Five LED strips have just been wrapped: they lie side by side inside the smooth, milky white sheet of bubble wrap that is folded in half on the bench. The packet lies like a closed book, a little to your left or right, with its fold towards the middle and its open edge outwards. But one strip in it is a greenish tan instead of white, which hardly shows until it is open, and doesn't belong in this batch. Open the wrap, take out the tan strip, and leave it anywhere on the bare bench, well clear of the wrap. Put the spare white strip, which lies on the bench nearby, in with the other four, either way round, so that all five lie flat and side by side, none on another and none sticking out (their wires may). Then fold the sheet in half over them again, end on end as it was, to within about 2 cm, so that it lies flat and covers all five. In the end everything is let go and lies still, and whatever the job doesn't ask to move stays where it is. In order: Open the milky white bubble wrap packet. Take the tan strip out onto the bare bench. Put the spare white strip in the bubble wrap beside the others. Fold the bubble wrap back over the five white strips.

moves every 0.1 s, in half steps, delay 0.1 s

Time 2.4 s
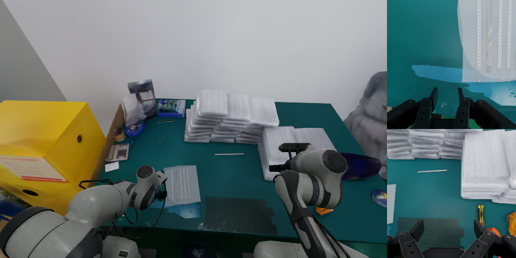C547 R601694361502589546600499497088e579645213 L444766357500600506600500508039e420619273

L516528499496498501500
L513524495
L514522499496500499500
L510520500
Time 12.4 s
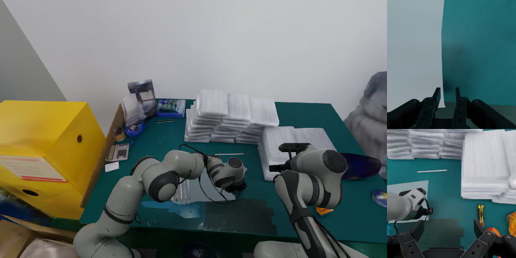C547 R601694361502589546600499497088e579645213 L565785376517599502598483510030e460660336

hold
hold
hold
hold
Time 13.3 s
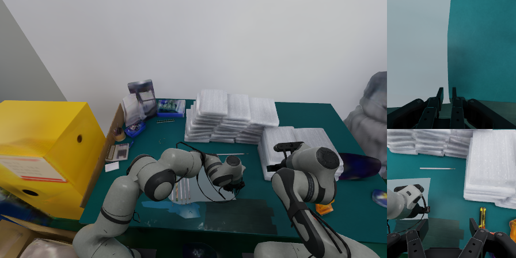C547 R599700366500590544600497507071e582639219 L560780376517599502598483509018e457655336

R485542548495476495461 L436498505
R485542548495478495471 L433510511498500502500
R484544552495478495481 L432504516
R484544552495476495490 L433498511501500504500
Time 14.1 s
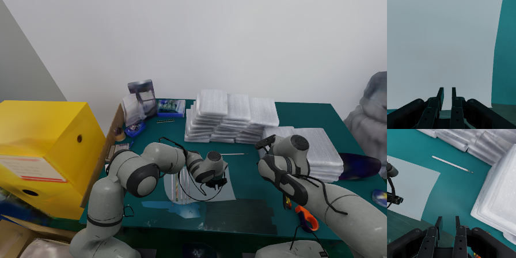C547 R591721388494594534589490544026e591621254 L530779382511599501599489509018e443643333

R482546553495478495500 L435502509
R484546552495476495500 L435502511500500502500
R484544552495476497500 L431502514
R484544552495478497500 L431502514500498502500
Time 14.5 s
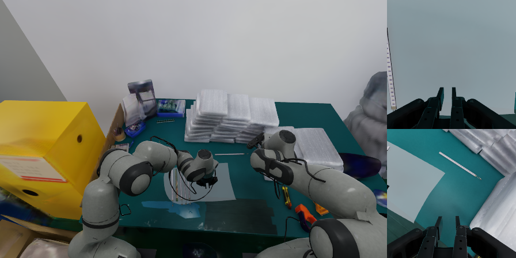C547 R587731398492595529579488560026e590619273 L516779384509600500599491509018e437639332

R484544552495478495500 L433502511501500504500
R484546552495478495500 L433502511
R482546553495476495500 L433504513500500502500
R484544552495476495500 L431504514500498502500
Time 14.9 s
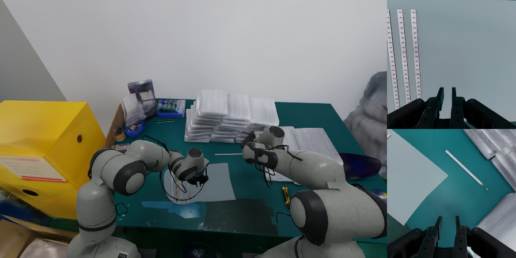C547 R583741409492597524567488573026e585620291 L501780387506600500599494509018e432636330

R484544550495478495500 L433504513501500504500
R484544550495478495500 L435502513
R482546551495476495500 L433502513500500502500
R482546551493476495500 L429502514500498502500
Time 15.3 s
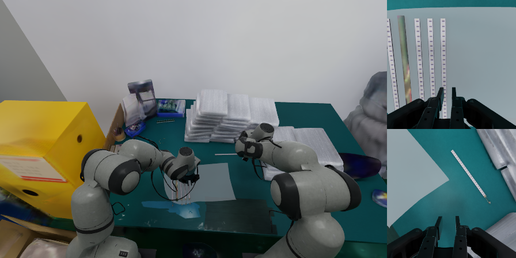C547 R580749417492598519555488583026e580624304 L489781390504600500600496509018e428634329

R484546550493478495500 L431502514501500504500
R484542552493478495500 L435502513
R484544550495478497500 L435502513501500504500
R482546553495476497500 L453502509
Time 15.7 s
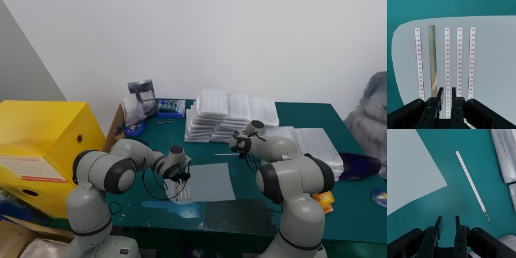C547 R576759428494599513539490592026e575632319 L474781392501600500600499509018e424633328

R484546552495476495500 L475500507
R484544550493478495500 L486500503
R484544550493478493500 L488500502
R487542547495478495500 L495500503
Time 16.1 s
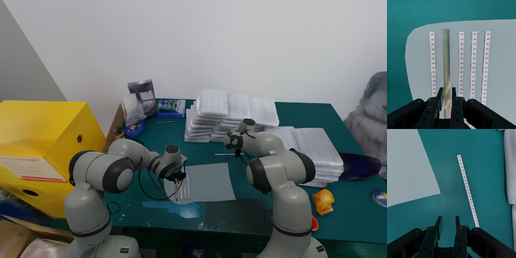C547 R573769438496600509522493597026e572642330 L468782394500600500600500509018e423632327

R486536544495480495500
R490526533495486497500
R495518525495490497500
R496516521498490498500
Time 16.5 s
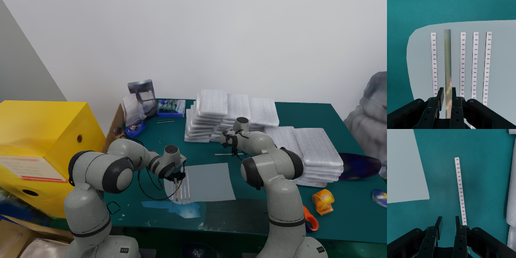C547 R570777445498600505509495600026e571652339 L468782394500600500600500509018e422632327

R496516519498492498500
R495512517498494498500
R496508513498494498500
R498508511500494498500
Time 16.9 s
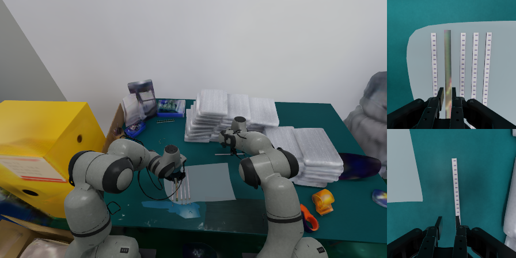C547 R568780449499600503503497600026e570657342 L468782394500600500600500509018e422632327

R500510510500494498500
R498510513
R496508513498496500500
R499504506
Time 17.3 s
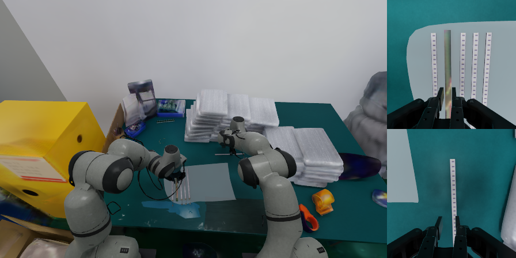C547 R568782451500600503499497600026e570660343 L468782394500600500600500509018e422632327

hold
hold
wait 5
R493520507 L498514500
R485540515 L498530500
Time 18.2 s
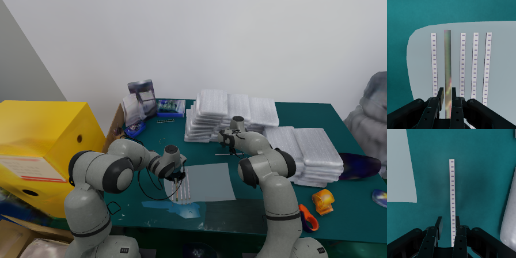C547 R568783451500600502499498600026e570662345 L468782394500600500600500509018e423633328

R487538515 L500534500
R496522509 L500524502
R502502502 L501510504
R500504500 L501508504
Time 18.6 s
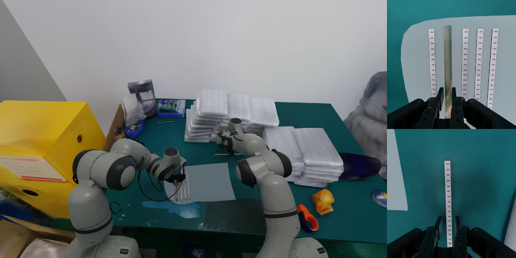C547 R566788453500600502499498600026e570666347 L468787394500600500600500509018e423635331

R500508498 L500512502
R500508502 L501512504
R500506502 L501508504
R500506502 L501508504
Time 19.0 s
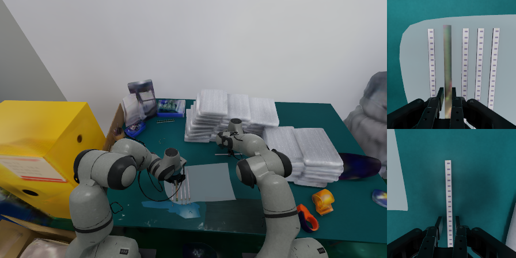C547 R566789453500600502499498600026e570666347 L468788393500600500600500509018e424635331

R498504502502500500474 L501508504498500500482
R500504502502500500474 L501508504498500500482
R500504502502500500477 L500508502500500500484
R500504500500500500487 L500508500500500500490
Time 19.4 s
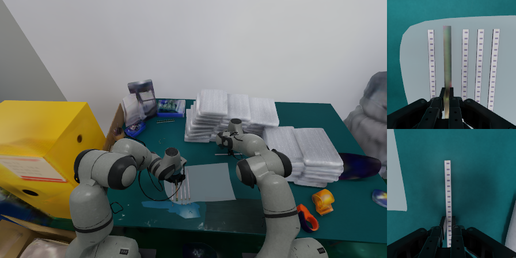C547 R566789453500600502499498600010e570666347 L468788394500600500600500509010e424635332

R500498500500500500490 L500502500500500500490
R500492500500500500490 L500496500500500500490
R500476498500500500490 L500480500
R501460494 L500464500
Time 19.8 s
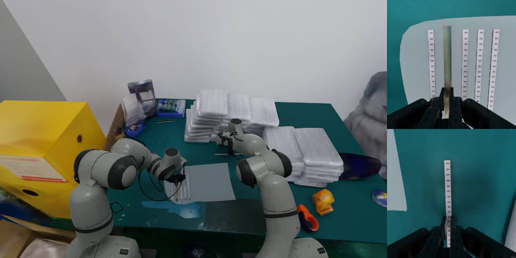C547 R566788454500600503499497600010e570665346 L468787394500600501600500509010e423634330

R500450482 L500454498
R501452473 L499456496
R500474482 L499478496
R501490494 L498496498
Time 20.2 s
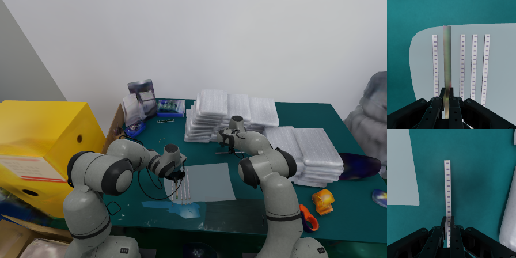C547 R566779450499600502498498600010e570659343 L468778394500600501600500509010e423631325

R502502502 L500506498
hold
R501496504
hold
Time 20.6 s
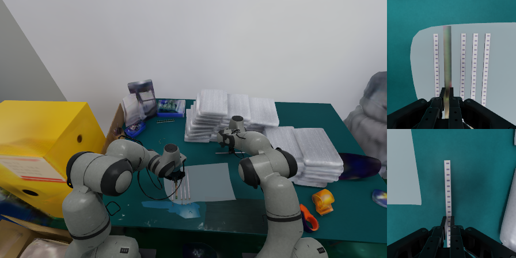C547 R566780450499600503499497600010e570658343 L468779394500600500600500509010e423630325

hold
hold
hold
hold
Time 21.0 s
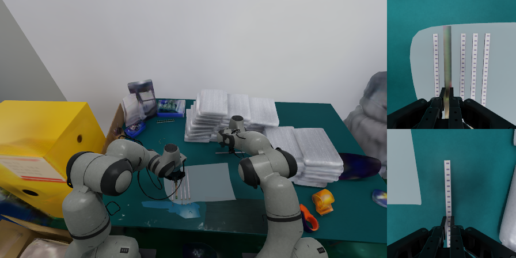C547 R566779450500600502499498600010e570658343 L468779394500600500600500509010e422630325

hold
L470500494
L442498485
L423496481
L431496479
L437498480
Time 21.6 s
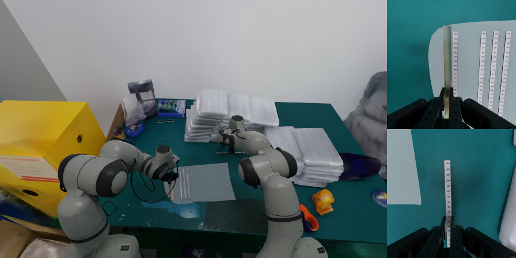C547 R566779450500600502499498600010e570658343 L454779391500600500600500509010e419628321

L435498482
L431496483
L433496481
L435496480
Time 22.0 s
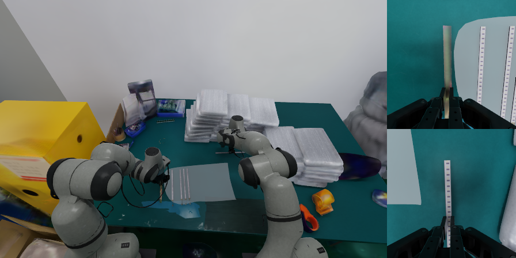C547 R566779450500600502499498600010e570658343 L442779388500600500600500509010e416626317

L433496481
L431498483
L433498483
L438504484
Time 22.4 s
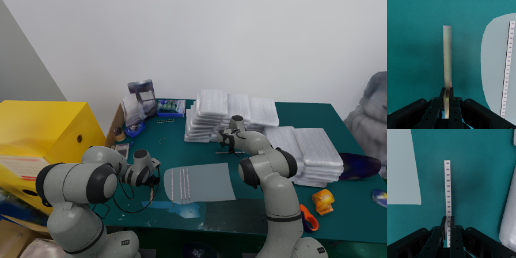C547 R566779450500600502499498600010e570658343 L426779384500600500600500509010e413624312

L446508484
L457510488
L476520495
L493526497
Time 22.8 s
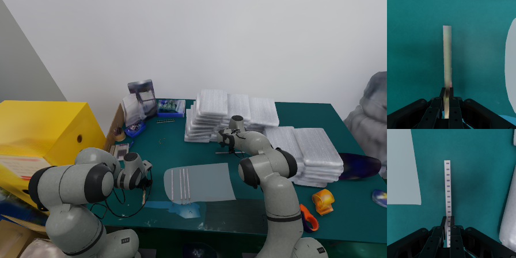C547 R566779450500600502499498600010e570658343 L417780381500600500600500509010e411624312

L500530500
L496520503
L495514503
L498510500
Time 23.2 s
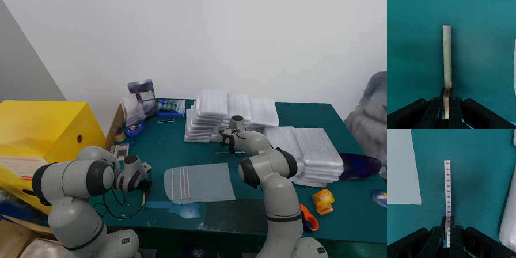C547 R566779450500600502499498600010e570658343 L416786381500600500600500509010e409626317

L500512500
L500512500
L500512502
L500508502
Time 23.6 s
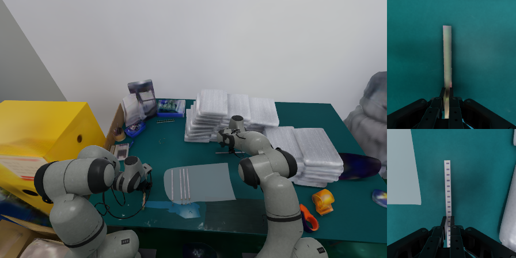C547 R566779450500600502499498600010e570658343 L417788381500600500600500509010e409627319

L498506502
L498502500500500500516
L500502500500498500516
L500500502500498500516
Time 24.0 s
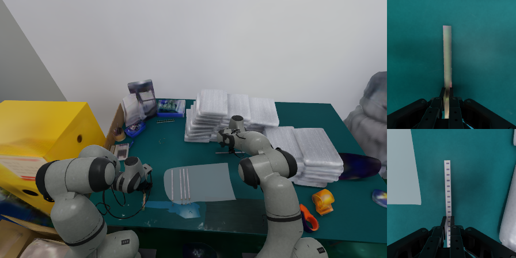C547 R566779450500600502499498600010e570658343 L416789381500600500600500509014e408628320

L500500500500500500509
hold
hold
hold
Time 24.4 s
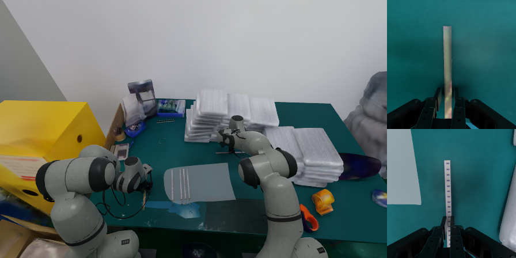C547 R566779450500600502499498600010e570658343 L416789381500600500600500509026e409627320

R474500485500512500490 L498470500
R447500470500522500490 L496440499
R435500462500524498490 L493422495
R442498463502526500490 L480430490
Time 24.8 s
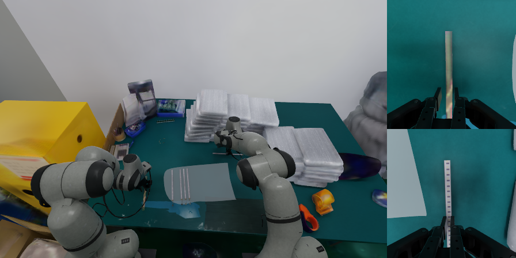C547 R556780445500600502512498599010e566656341 L416779381500600500600500510026e411624312

R448500466500526500490 L469442490
R446500464500524500490 L462444491
R442500465500524500490 L461442489
R444500464502526500490 L461444487
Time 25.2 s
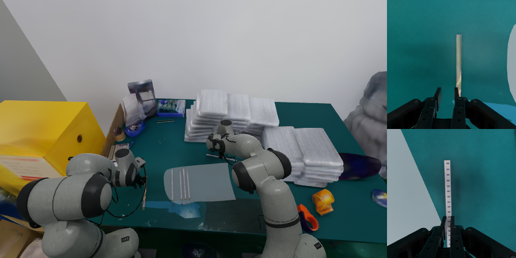C547 R544780438500600501530499595010e560653337 L409767380500600500600500509026e415619297

R446500466502526500490 L457444488
R444500464500524500490 L457444488
R444500464500524500490 L459442490
R446500466500524500490 L457444490
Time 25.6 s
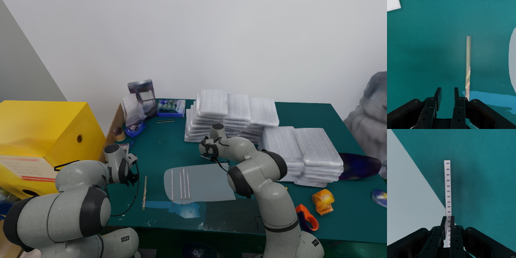C547 R532780431500600501548499588010e555651333 L400755378500600500600500509026e418618286

R442498465500526500490 L470460492
R442500465500526500490 L484478493
R444500466502524500490 L491488496
R444500464502526500490 L493492497
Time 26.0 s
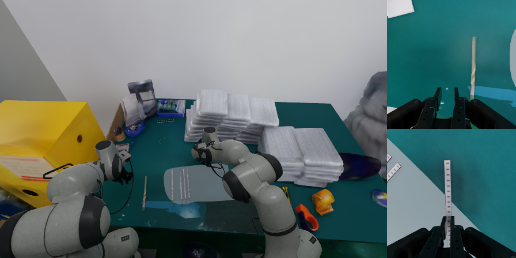C547 R521780425501600501562499578010e550650329 L396750377500600500600500509026e419618281

R444500464500526500490 L494494499
R444500466500524500490 L498500498
R446500466500524500490
R444500464500526500490
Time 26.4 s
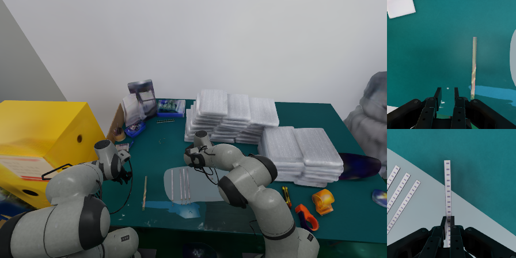C547 R507781417501600501578499563010e544650325 L395749377500600500600500509026e419618280

R444500464500526500490
R444500466500524500490
R444502466500526500490
R444502466500524500490
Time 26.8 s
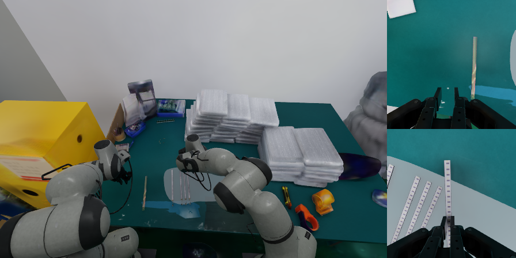C547 R496781410500600501587499549010e540650322 L395749377500600500600500509026e419618280

R443502469500524500490
R443502469500526500490
R445502468500524500490
R449502469500522500490
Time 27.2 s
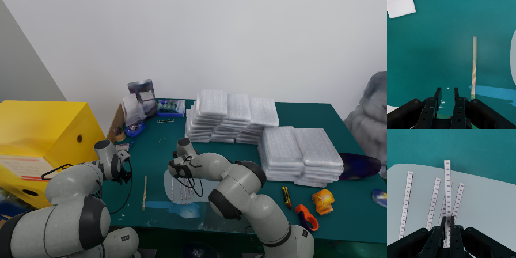C547 R482781402500600500596500529010e535651318 L395749377500600500600500509026e419618280

R458500476500520500490
R468500482500516500490
R474500485500512500490
R479502488500510500490
